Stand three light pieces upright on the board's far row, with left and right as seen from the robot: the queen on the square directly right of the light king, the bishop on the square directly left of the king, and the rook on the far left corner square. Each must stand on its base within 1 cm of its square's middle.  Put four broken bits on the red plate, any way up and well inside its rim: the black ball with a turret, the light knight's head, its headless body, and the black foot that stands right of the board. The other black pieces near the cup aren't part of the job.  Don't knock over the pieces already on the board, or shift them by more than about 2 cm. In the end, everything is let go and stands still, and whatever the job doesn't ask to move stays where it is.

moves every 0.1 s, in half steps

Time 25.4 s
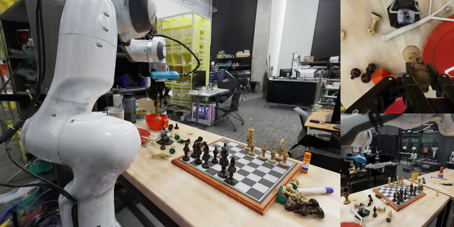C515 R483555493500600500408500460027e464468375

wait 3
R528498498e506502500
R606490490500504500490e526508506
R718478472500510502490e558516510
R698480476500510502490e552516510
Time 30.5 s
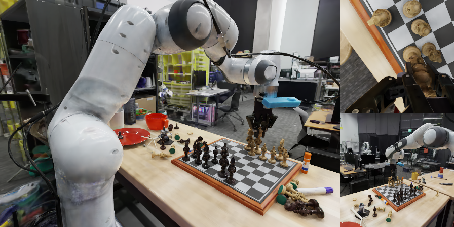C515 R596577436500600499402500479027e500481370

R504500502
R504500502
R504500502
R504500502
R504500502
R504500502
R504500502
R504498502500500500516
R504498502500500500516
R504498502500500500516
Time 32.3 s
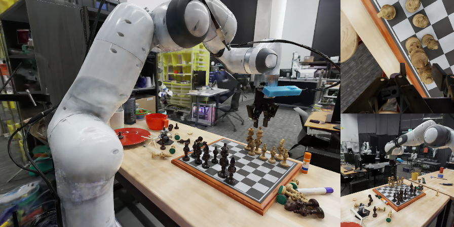C515 R596566439501600501402502481043e498480370

R424472542498532504500
R414492550498536504500
R408504548496538504500
R406510544496538504500
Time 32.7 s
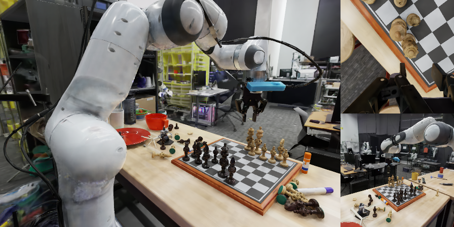C515 R586563449501600501400501495043e494478372

R406508542498540504500
R410506540498540502500
R412506540498540500500
R412506542500540500500
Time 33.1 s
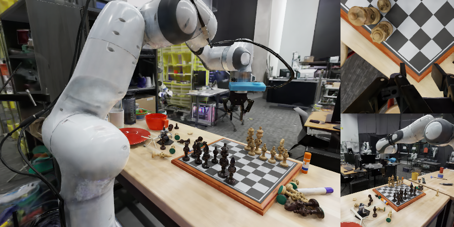C515 R575565458499600500401500512043e491477374

R412506542500540500500
R414508542500540498500
R416510542500540498500
R420520538500540498500
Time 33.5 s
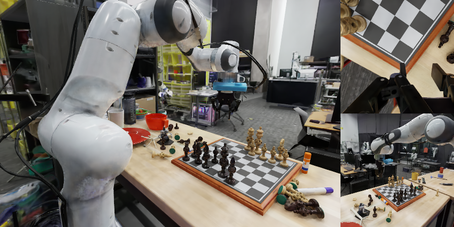C515 R565566465500600500404500527043e487476376

R424530536500540500500
R430546530498540500500
R436558526498540500500
R440568528498540500500
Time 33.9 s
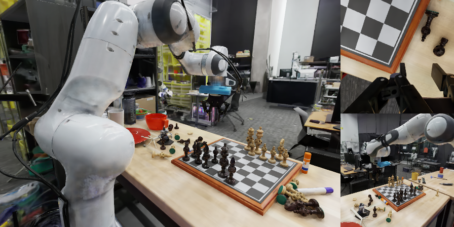C515 R554571473499600500410500545043e484477379

R444576528500540498500
R460558518500530498500
R464554516500528498500
R468548512498528500500
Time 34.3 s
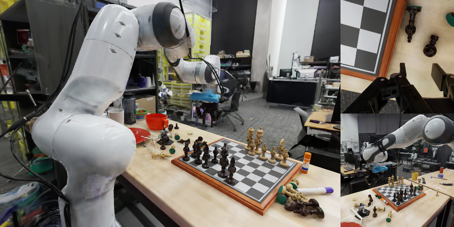C515 R547580477500600500417500556043e483478382

R470546512498528500500
R474536508498522500500
R476534508500520498500
R478528506500518498500
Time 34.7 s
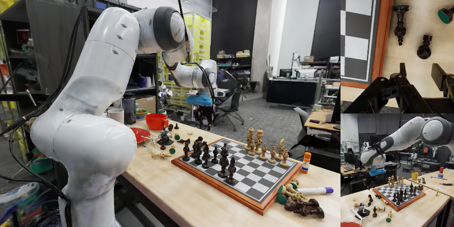C515 R545584480500600500422500562043e483480384

R480526504500516500500
R480526502498516500500
R482524500498514500500
R484522500500514500500
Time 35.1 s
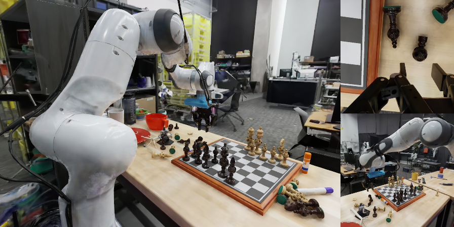C515 R543587481500600500425500566043e482481385

R484522500500512500500
R484522500500514500500
R484520500500512500500
R486516498500510500500
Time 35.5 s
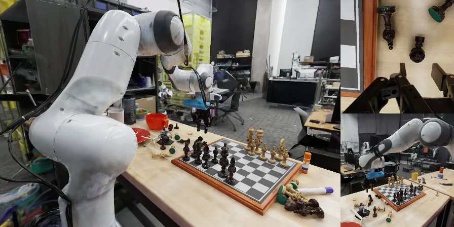C515 R542589482500600500427500568043e482481386

R488512496500510500500
R490510494498508500500
R490508492498508500500
R490508492498508500500
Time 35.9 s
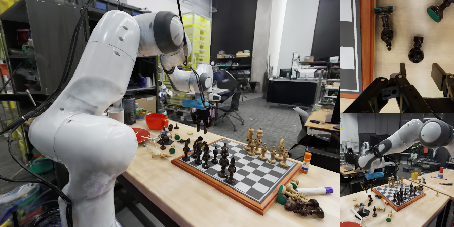C515 R541589483500600500428500569043e482482387

R492508492
R494504494
R498500496
hold
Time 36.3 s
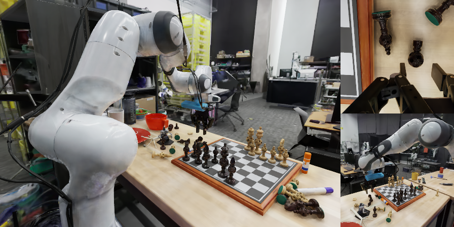C515 R540591482500600499430501571043e482482387

R500496498
R500496498
R498496498
R498496498
R498496498
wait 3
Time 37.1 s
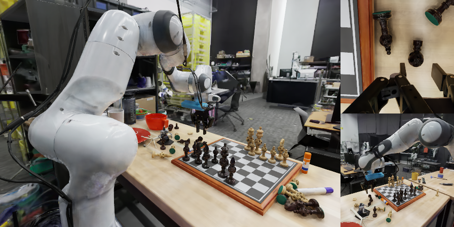C515 R540590482500600499430501571043e482481386

hold
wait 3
R500508500500498500495
R500518500500498500495
R498534500
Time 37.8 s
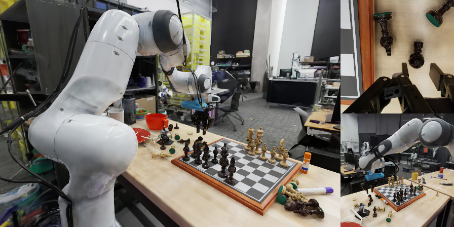C515 R540591481500600499430501571038e482481386

R498548502
R500554504
R502558506
R504548508
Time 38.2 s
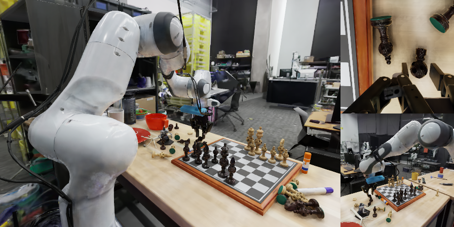C515 R539596480501600499430501571038e482482387

R504536510
R504524510
R504514510
R504510510
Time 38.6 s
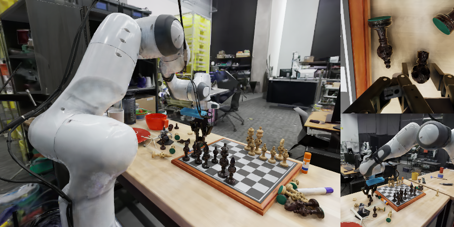C515 R539599480501600499430501571038e482483388

R504510510
R504510510502500502462
R504510510502500502462
R504510510502500502465
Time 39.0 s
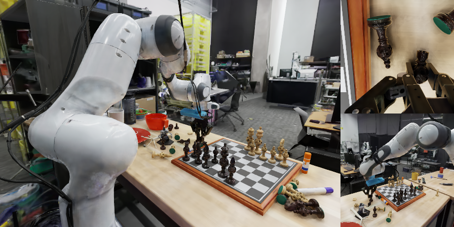C515 R539600480501600499430501571027e482483389

R504506508502500502474
R504500508502500502474
R502496508502500502474
R502476506
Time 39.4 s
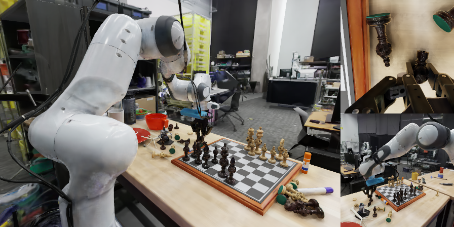C515 R540600481501600499430501571027e483484389

R500456504
R500448502
R496442496
R492452490
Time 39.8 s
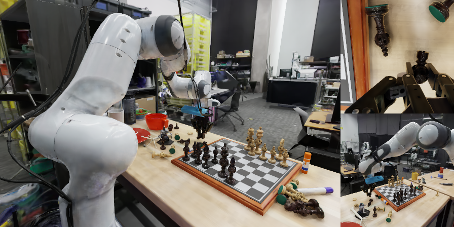C515 R541597483502600501430501571027e483484389

R490462486496500504490
R490472484496500504490
R490480482496500504490
R490482482496500504490
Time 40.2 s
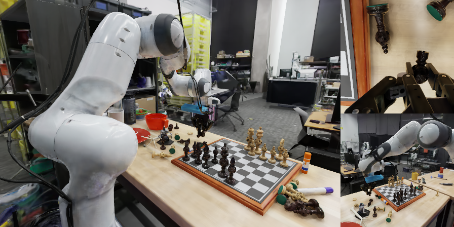C515 R541594483502600501430500571027e482483388

R490482482496500504490
R492482486
R494484488
R496492492
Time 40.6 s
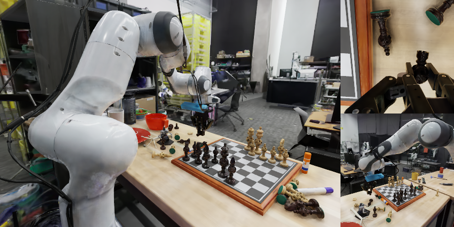C515 R540592482501600500430501571027e482482387

R496498494
R496504496
R496506498
R496506498
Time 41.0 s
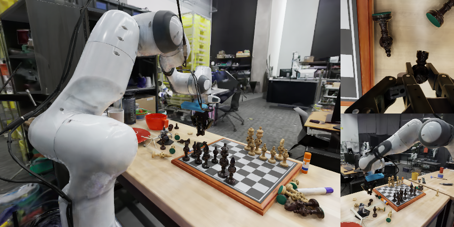C515 R540592481501600499430501571027e482481387

R498502502
hold
hold
hold
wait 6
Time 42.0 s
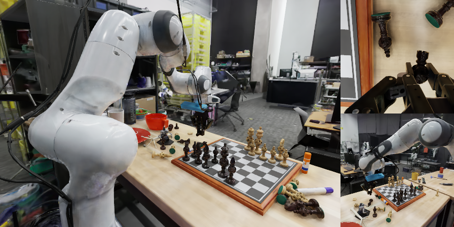C515 R540592481500600500430500571027e482481386

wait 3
R494498498500498500490
R488494498
R472480498500492500490
R458468496500486500490
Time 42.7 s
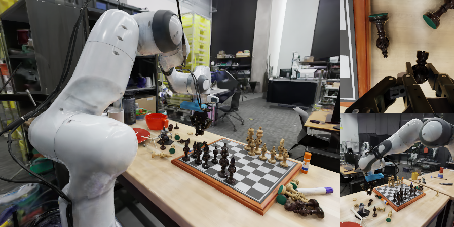C515 R538591482500600500428500570027e481480386

R440454494498482500490
R430444490498478500490
R422438486496478498490
R418438480494476498490
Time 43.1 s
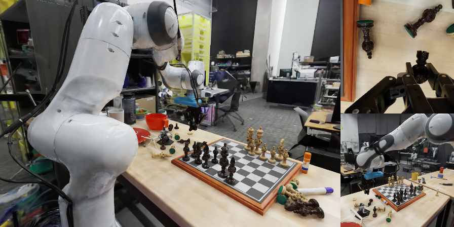C515 R528584484499600503422498562027e477476382

R418438476494476498490
R422438474492474496490
R424442472492474496490
R424444472492474496490
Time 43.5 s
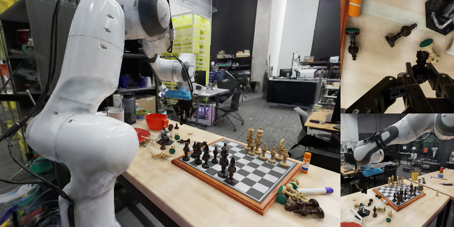C515 R516576483499600503415497552027e472471377

R422454474492476496490
R420464474494476496490
R416476474494476496490
R414486474494476494490
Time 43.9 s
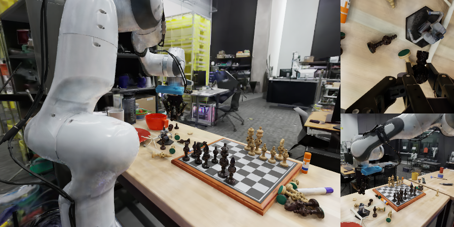C515 R503571482498600503409497542027e468467373

R414492476494474494490
R414496478494474494490
R414496482496476494490
R416496484496476494490
